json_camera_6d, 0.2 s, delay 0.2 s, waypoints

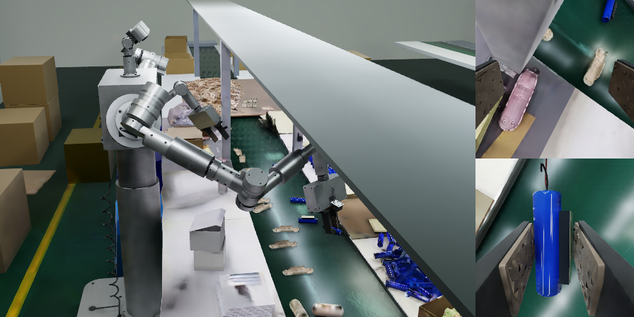R 304 224 1651, 20 97 16, -75 26 -62, 26. L -78 -95 2321, 59 74 34, 59 -10 -80, 78. Camera 842, 0 -94 -34
{"right": {"position": [0.304, 0.224, 1.651], "rotation": [0.636, -0.003, -0.771, -0.745, 0.257, -0.616], "gripper": 0.026}, "left": {"position": [-0.078, -0.095, 2.321], "rotation": [0.553, -0.670, 0.495, 0.591, -0.103, -0.800], "gripper": 0.078}}

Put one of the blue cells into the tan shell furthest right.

{"right": {"position": [0.240, 0.210, 1.668], "rotation": [0.921, -0.200, -0.335, -0.247, 0.366, -0.897], "gripper": 0.019}, "left": {"position": [-0.079, -0.095, 2.322], "rotation": [0.553, -0.671, 0.495, 0.591, -0.104, -0.800], "gripper": 0.078}}
